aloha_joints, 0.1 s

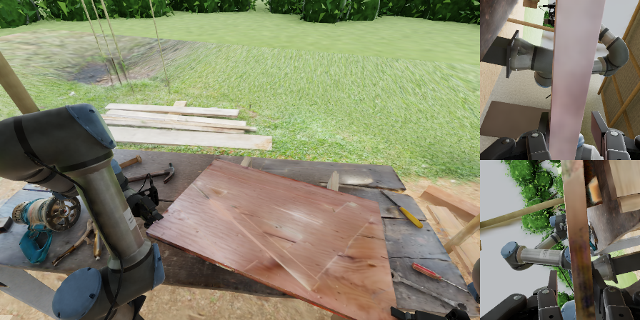R joints -155 -112 -117 -133 132 -78, 130 -481 180, 28 96 2, -22 9 -97, 34. L joints -48 -113 -121 -131 67 78, 262 228 169, -41 -91 10, 25 -1 97, 42. Camera -113 -142 844, 74 16 -65, 22 -98 0
[-0.831, -1.980, -2.117, -2.287, 1.173, 1.362, 0.48, -2.702, -1.957, -2.034, -2.329, 2.301, -1.366, 0.38]

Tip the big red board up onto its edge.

[-0.830, -1.954, -2.108, -2.337, 1.161, 1.336, 0.47, -2.694, -1.928, -2.022, -2.369, 2.307, -1.342, 0.38]
